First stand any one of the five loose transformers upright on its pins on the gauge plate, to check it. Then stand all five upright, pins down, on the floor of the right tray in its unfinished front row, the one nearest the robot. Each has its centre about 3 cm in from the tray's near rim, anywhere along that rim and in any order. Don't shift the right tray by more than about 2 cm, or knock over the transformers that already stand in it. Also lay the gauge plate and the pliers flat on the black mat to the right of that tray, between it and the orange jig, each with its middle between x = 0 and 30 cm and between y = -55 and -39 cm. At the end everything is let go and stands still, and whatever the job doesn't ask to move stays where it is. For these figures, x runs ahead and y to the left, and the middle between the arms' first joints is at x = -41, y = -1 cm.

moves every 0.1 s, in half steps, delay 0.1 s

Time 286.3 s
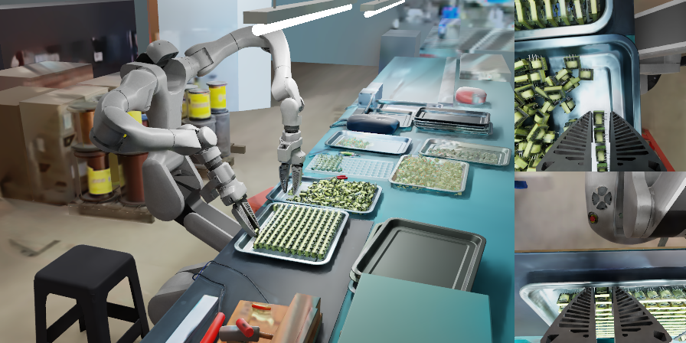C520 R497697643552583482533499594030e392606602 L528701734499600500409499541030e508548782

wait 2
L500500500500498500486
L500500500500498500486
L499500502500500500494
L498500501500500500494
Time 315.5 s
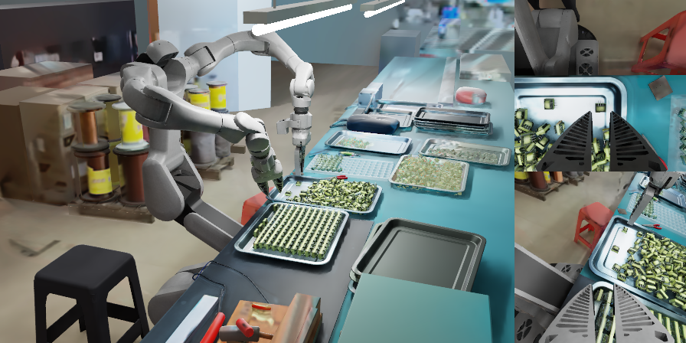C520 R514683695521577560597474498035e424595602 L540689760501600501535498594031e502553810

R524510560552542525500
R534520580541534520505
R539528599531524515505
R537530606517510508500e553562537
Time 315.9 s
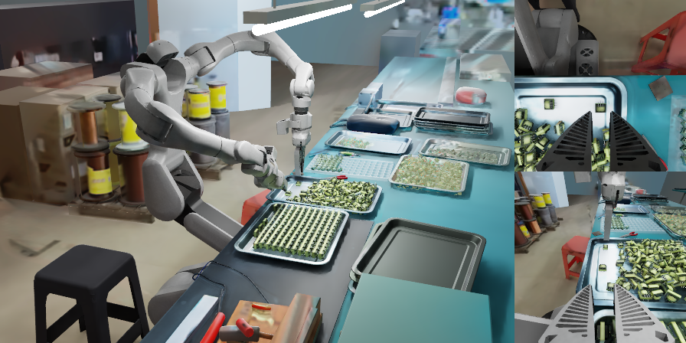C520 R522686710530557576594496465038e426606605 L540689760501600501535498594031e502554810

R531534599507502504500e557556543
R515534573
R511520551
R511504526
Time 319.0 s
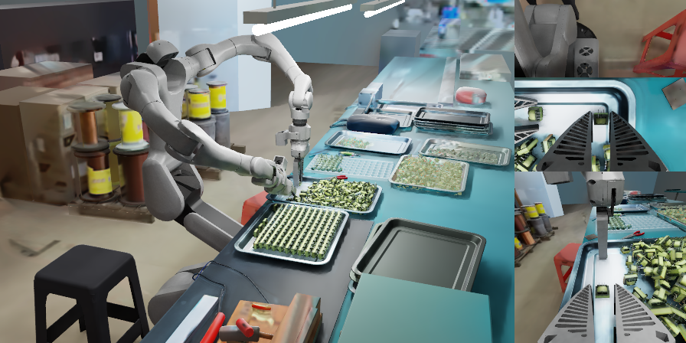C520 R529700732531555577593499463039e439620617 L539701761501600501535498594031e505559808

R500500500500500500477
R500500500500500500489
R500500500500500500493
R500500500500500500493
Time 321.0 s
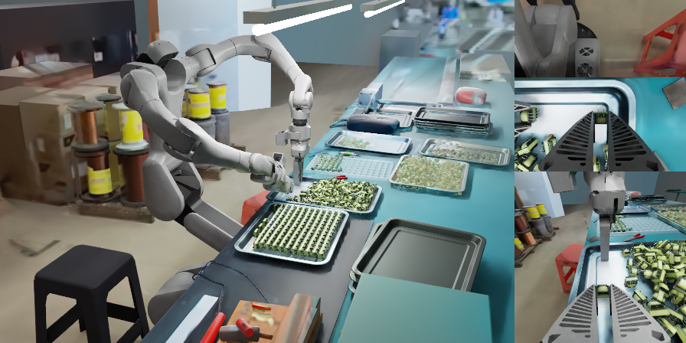C520 R527693730529557577594498466023e438615614 L540700761501600501535499594022e505558808

R485428436466476482490e496430468 L498462499
R481468429452464476490e510434483 L497458497
R479490429446460477490 L492470486501518502500
R480492433446460475490 L490482478501536502500
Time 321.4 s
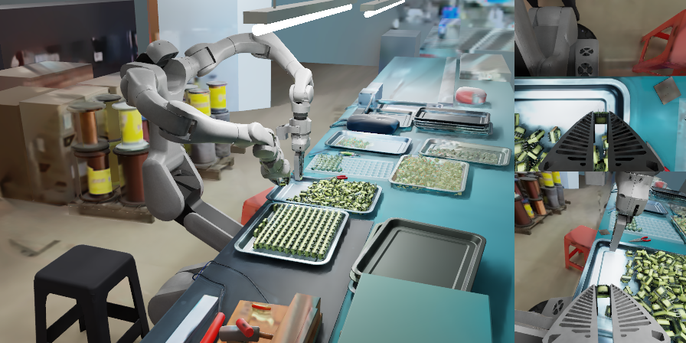C520 R522685718523571566597481487023e438603609 L539694760501600501537499593022e504556809

R481490435445458473490 L485494469500552500500
R479490435446458475490 L480500464501562502500e516510475
R479488435446458475490e516444504 L471504460501566504500
R479490435445458473490e514448505 L464510466503566505500
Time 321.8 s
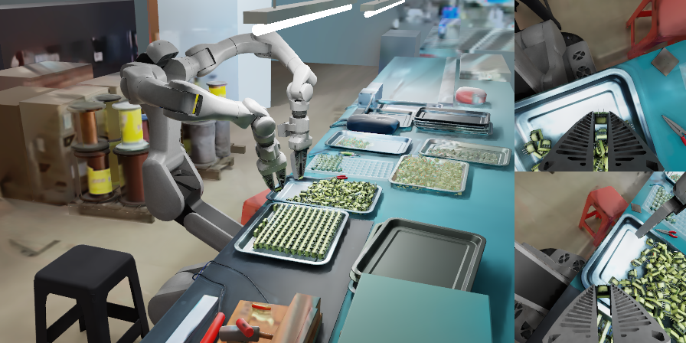C520 R517684703522590537588466532023e443588609 L539692752503600500573498569022e506556804

R475494436448460475490 L464508466503566503500
R475492438446458475490 L465506464501566504500
R479488437446458475490 L465506464502566506500
R478488440446458475490 L464506464503566505500e506482461
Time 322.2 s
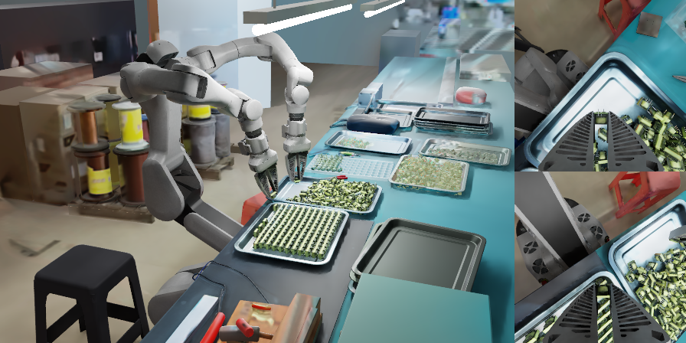C520 R511685690531595509567472568023e446577612 L537692744503600499596498528022e508557799

R477488438445458473490 L465504464503566503500e501468456
R478488440445456473490e535432546 L478492450498566501500
R484498448455462477490e542448555 L479494454498562501500
R487512458462470483490 L479496460500558500500
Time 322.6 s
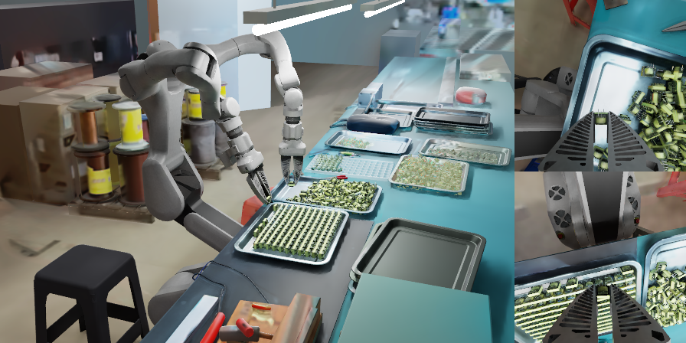C520 R506684679546588488543489589023e452566618 L532693738501600500599499487022e509553793

R498522476479484491490 L484506471500536500500
R506530492493494498490 L489518482501518502500
R508520498 L495516495501506502500
R504508499 L498508499
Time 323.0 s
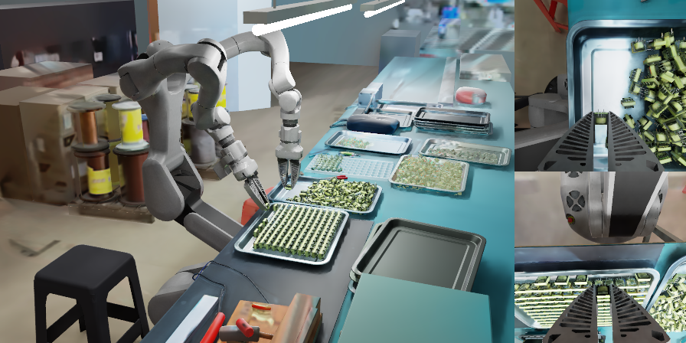C520 R506689674552584482533499594023e458564626 L530695732501600499594499465022e509551789

hold
hold
hold
hold
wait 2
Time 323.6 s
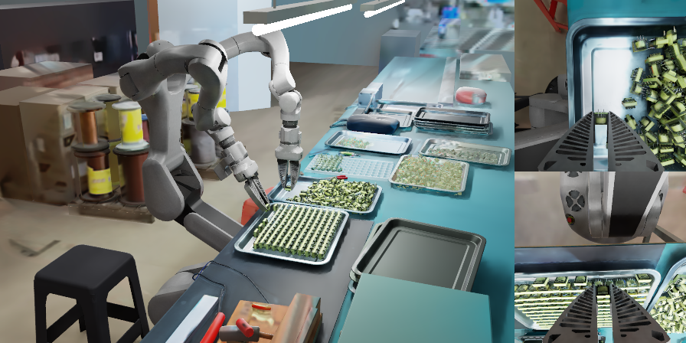C520 R506689674552584482534499594023e458565626 L530695732501600499594499465022e509552788

hold
R502514499 L498512501
R503530497 L498524501
R503532497 L499526502
R502526499 L499524502
R504522501 L501514502500500500514
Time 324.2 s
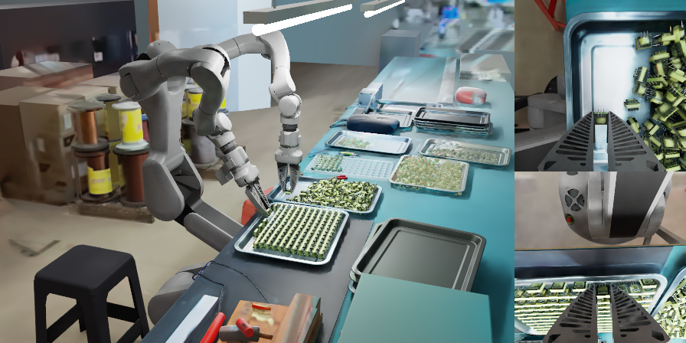C520 R507694674552583482534499594023e460568627 L530700732501600499594499465022e510554788

R504520499 L501506502500500500508
R502512499
R500504500
R500500500499500498514 L502482501
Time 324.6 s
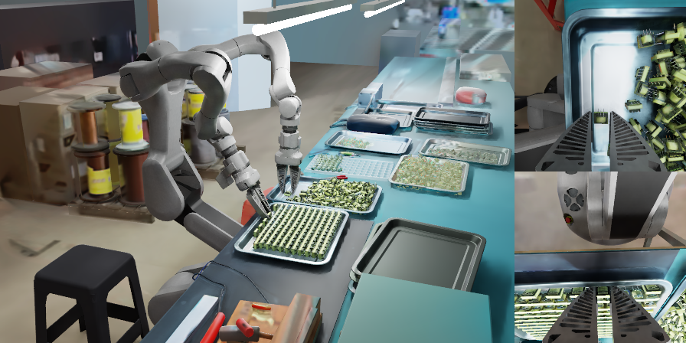C520 R508697674552584482534499594023e461570627 L530700732500600499594499465031e510554788

R500500500499500498507 L502462501
R496502501 L512448515499486498481
L522448529499470498481
R494480502 L537460546497452497494
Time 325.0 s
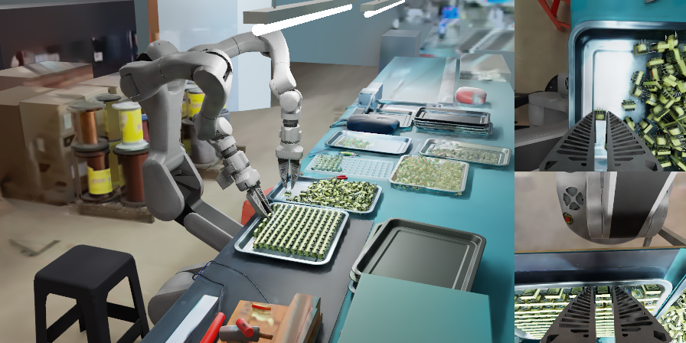C520 R508697674553583482534499594030e461569627 L531692735501600499597499474010e508552792

R490460503 L548470556497440497500
R492436510507506504507 L552476565497434497500
R492422515514512507507 L551480567498434499500
R506446523533528514505 L548482570498434499500
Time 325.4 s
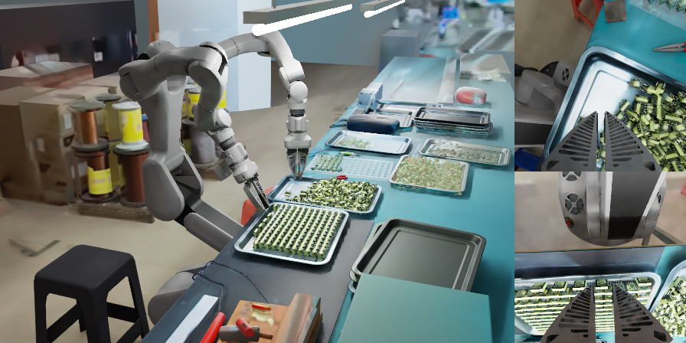C520 R505689676550585484536497593033e457566624 L540687744504600497599496512011e506553801

R514480529549540520500 L547482568498436499500e483492529
R520498530556546524500 L549482568498436499500e484484519
R517502531559546526500 L566470555496436493500
R519502532556546524500 L570480552496438493500
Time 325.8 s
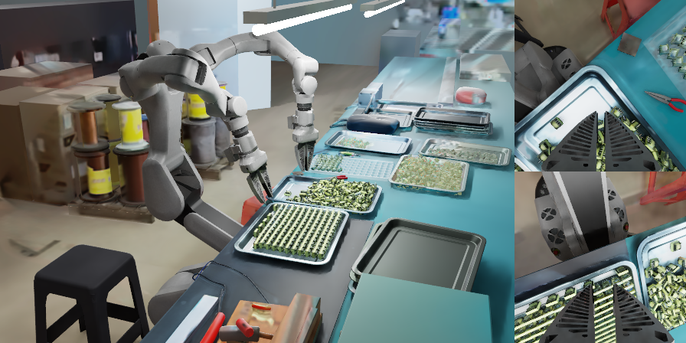C520 R508684684532594506564473572035e441573609 L549684760506600498580496560011e503553807

R519502532556546524500 L570490554497438495500
R517504533557544526500 L576500550497440497500
R517504533557544526500 L581506549497440497500
R519504532557546526500 L579514549497442497500
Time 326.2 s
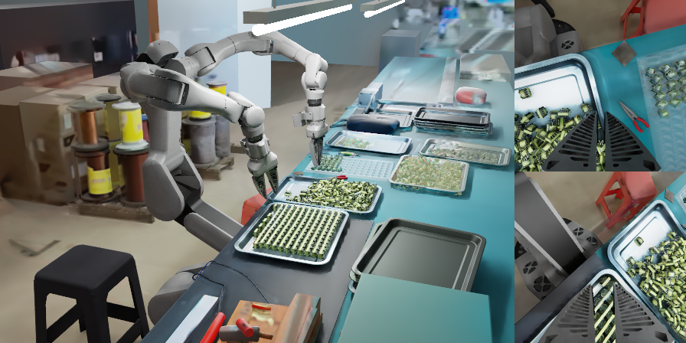C520 R511683690522592532585465540035e433584604 L561684769509600499552496586011e503554808

R517504533555546527500 L579518549497442497500
R517504533555544527500 L577518548499444496500
R517504533557544526500e462570498 L577518548499444496500
R521508538554544525500e468572502 L567516542498450499500
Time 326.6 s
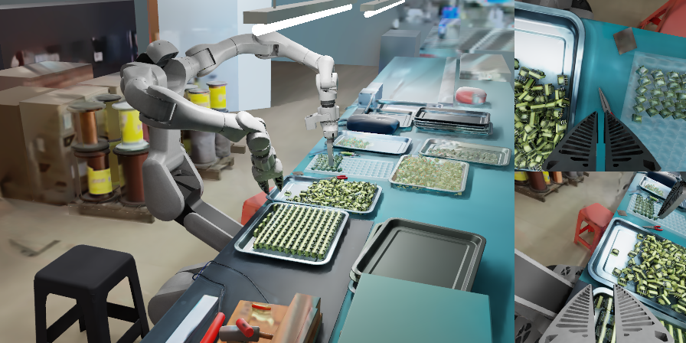C520 R516682699522574563597477493035e426597603 L578687779512599501508498600011e508558802

R516520545553542527500 L556516539499458498500
R527526569541532520505 L536514528499472498500
R537534592529522515505 L523510517500482500500
R533532599515510508500 L510506508500490500500
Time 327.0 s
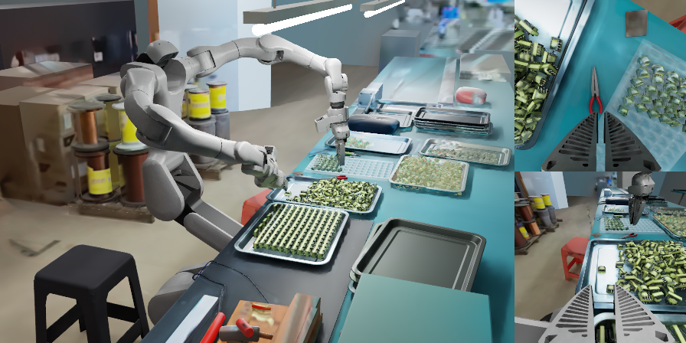C520 R522686711530557577594497465038e425608605 L587689785513599503485499599011e511563797

R529534592505502503500e555552541
R522522567e540542535 L497500495
R508526545 L497500495
R504514522 L498498494
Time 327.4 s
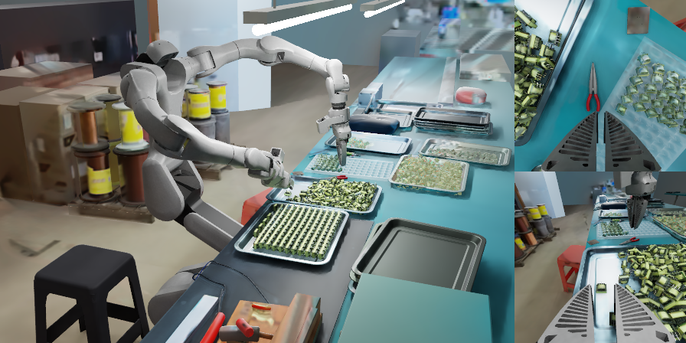C520 R527690725530555578593499464038e433615611 L587690786513599504484498599011e511563796

R502504508
hold
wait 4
R503514510
R505528519
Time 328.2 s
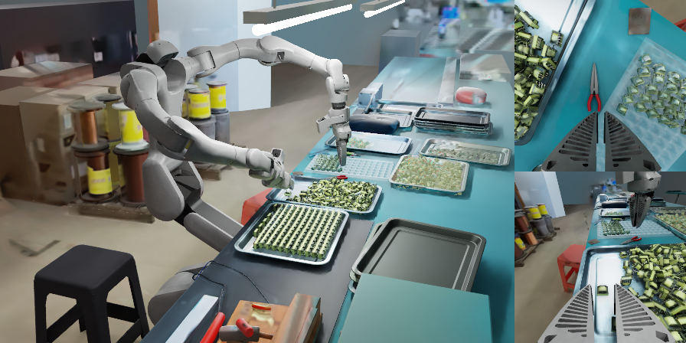C520 R527692726531555577593499464038e435617613 L587689785513599503483499599011e511563796

R505534528500502500500
R504536530
R502530522
R502524516
